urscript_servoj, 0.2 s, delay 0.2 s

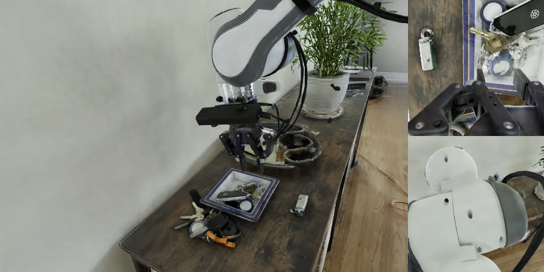R joints -1 35 -5 -97 4 121 79, 622 -58 74, -19 3 -98, 98 4 -19, 41. Camera 400 420 427, 54 -71 -45, -82 -57 -8
servoj([-0.0176, 0.6141, -0.0938, -1.6849, 0.0732, 2.1136, 1.3762])
rq_move(137)

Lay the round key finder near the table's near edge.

servoj([-0.0001, 0.6982, -0.1159, -1.5301, 0.0446, 1.9993, 1.4260])
